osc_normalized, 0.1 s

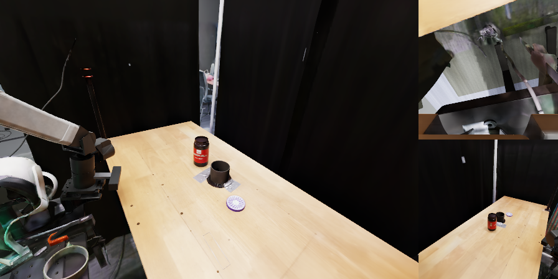R 167 233 13, -19 6 -98, -24 -97 -2, 35. Camera 321 -329 480, 49 74 -47, 85 -53 5

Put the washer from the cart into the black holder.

[0.000, -0.001, -0.004, 0.004, 0.008, -0.008, 0.04]
